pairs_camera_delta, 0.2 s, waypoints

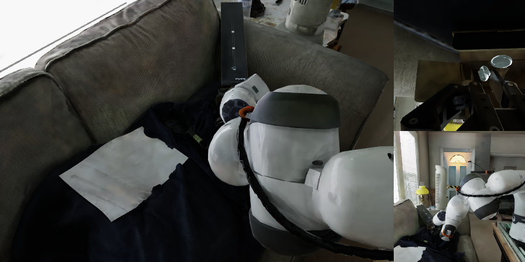R 143 -131 1050, 15 -26 95, -98 -12 13, 20. Camera 818, 0 -67 -74

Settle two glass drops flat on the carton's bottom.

position x=-1 y=+4 z=-12 rotation rx=-0.4 ry=-0.1 rz=+0.2 grip=+8
